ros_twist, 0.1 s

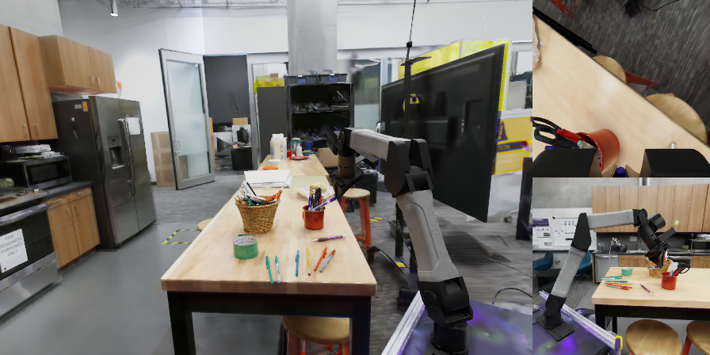R 398 -288 149, 21 -55 -81, -86 30 -42, 7. Camera -58 659 425, 63 -75 -19, -77 -64 -4

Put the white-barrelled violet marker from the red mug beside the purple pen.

twist: {linear: {x: -0.052, y: 0.046, z: -0.084}, angular: {x: 0.38, y: 0.12, z: -0.16}}
gripper: {position: 0.002}
